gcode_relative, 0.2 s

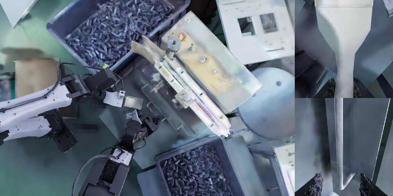R 375 -40 50, 84 0 -55, 55 2 84, 43. L 268 154 137, 21 -11 -97, -75 -65 -8, 23. Camera 316 -47 953, 9 13 -99, 81 -59 0

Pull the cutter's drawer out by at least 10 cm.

T1 G91 G1 X3.5 Y-0.1 Z-3.3 A0.1 B-0.1 C0.1 S43.6
T2 G91 G1 X0.0 Y0.0 Z0.0 A0.0 B0.0 C0.0 S0.0
